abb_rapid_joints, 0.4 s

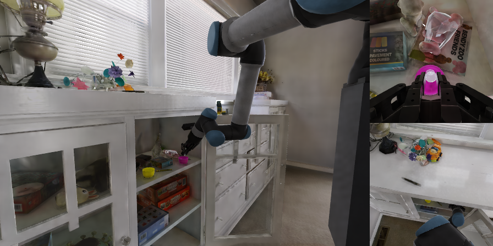R joints -225 -5 79 -197 -73 -24, 674 -377 69, 58 -16 -80, -26 -96 0, 18. Camera 188 500 352, 48 -87 -11, -87 -49 0
MoveAbsJ [-224.7,-4.6,78.7,-197.4,-72.8,-24.3], vmax, fine, tool0;
g_MoveTo 17.9;

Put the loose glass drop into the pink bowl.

MoveAbsJ [-224.3,-2.5,76.2,-197.1,-73.1,-24.0], vmax, fine, tool0;
g_MoveTo 0.0;
